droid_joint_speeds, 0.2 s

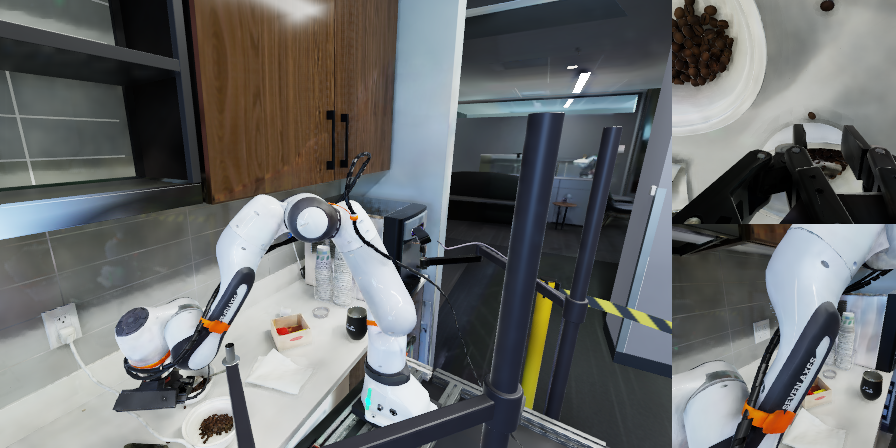R joints 41 27 11 -113 -37 130 124, 426 411 80, 25 -28 -93, 74 67 0, 28. Camera -380 715 771, 60 -76 -25, -79 -62 0

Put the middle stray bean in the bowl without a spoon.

[-0.01, 0.08, -0.02, 0.01, -0.06, 0.07, 0.03, 0.67]
